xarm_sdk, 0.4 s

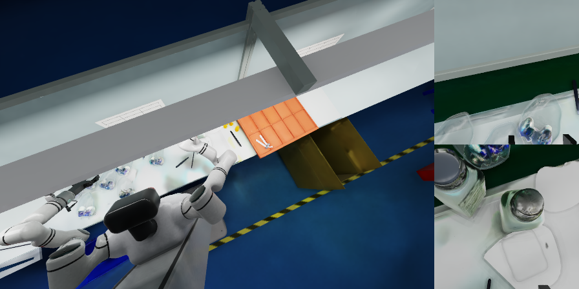R 300 -290 88, 9 -15 -99, -35 -93 11, 0. L 331 334 232, 56 -13 -82, -23 -97 -1, 64. Camera 49 -291 1020, 23 -10 -97, -39 -92 0
right.set_servo_cartesian([299.9, -290.4, 88.5, 173.7, -7.6, -20.1])
right.set_gripper_position(0)
left.set_servo_cartesian([330.6, 334.5, 231.7, -179.5, -35.1, -13.7])
left.set_gripper_position(850)

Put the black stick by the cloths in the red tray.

right.set_servo_cartesian([269.6, -230.2, 69.4, 176.7, -15.2, -25.1])
right.set_gripper_position(212)
